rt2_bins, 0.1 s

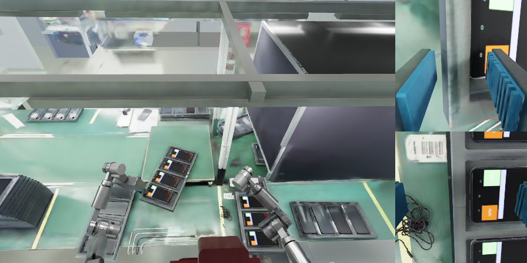R 492 -211 139, 16 -7 -99, -5 -100 6, 74. L 518 341 124, 6 -39 -92, -34 -88 34, 34. Camera -55 68 1220, 69 -4 -72, -3 -100 2

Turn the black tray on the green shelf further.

0 128 128 128 128 128 128 0 128 129 128 129 128 128 255
